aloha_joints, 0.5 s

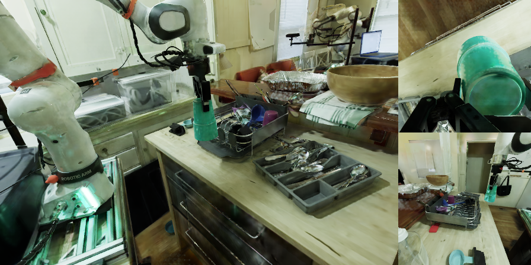R joints -8 -19 7 -145 0 128 7, 428 -18 260, 1 -2 -100, 17 99 -2, 68. Camera 172 -641 486, 31 85 -43, 92 -39 -10
[-0.148, -0.327, 0.116, -2.531, 0.004, 2.230, 0.121, 0.81]

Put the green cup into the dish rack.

[-0.084, -0.095, 0.258, -2.151, 0.013, 2.075, 0.341, 0.34]
